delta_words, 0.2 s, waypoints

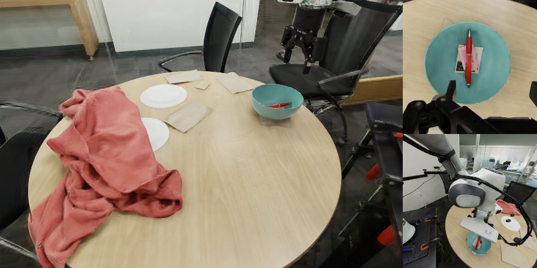R 282 278 633, 1 100 -1, 31 -1 -95, 88. Camera 459, -1 65 76, 100 1 0

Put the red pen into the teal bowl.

done
